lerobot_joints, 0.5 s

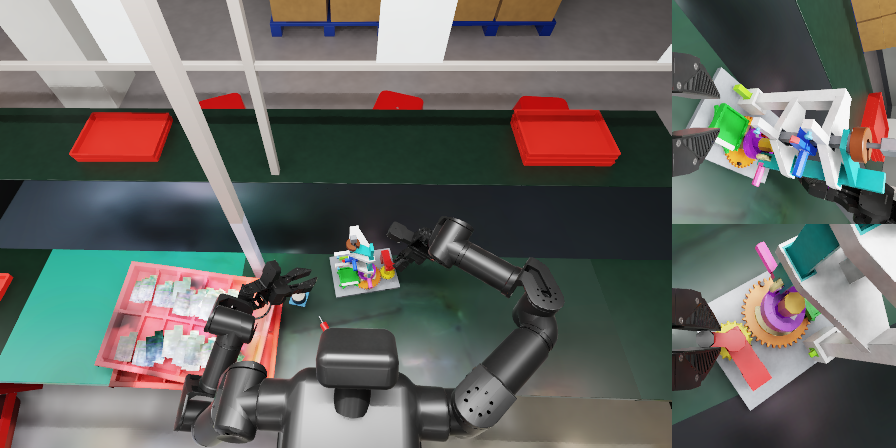R joints -87 -52 92 -102 -56 59 34, 504 -166 118, 11 31 -94, 93 -37 -1, 16. L joints 6 32 7 -141 13 61 -46, 422 138 172, 54 -65 -54, -77 -64 0, 28. Camera -89 12 1319, 53 3 -85, 3 -100 -2
{"right_j1.pos": -87.3, "right_j2.pos": -51.6, "right_j3.pos": 91.5, "right_j4.pos": -101.5, "right_j5.pos": -56.3, "right_j6.pos": 58.9, "right_j7.pos": 33.7, "right_grip.pos": 15, "left_j1.pos": 6.4, "left_j2.pos": 31.9, "left_j3.pos": 6.8, "left_j4.pos": -141.1, "left_j5.pos": 13.1, "left_j6.pos": 61.4, "left_j7.pos": -45.9, "left_grip.pos": 26}

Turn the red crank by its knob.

{"right_j1.pos": -89.1, "right_j2.pos": -48.8, "right_j3.pos": 94.2, "right_j4.pos": -97.1, "right_j5.pos": -56.2, "right_j6.pos": 56.4, "right_j7.pos": 34.3, "right_grip.pos": 0, "left_j1.pos": 6.4, "left_j2.pos": 31.9, "left_j3.pos": 6.8, "left_j4.pos": -141.1, "left_j5.pos": 13.1, "left_j6.pos": 61.4, "left_j7.pos": -45.9, "left_grip.pos": 27}
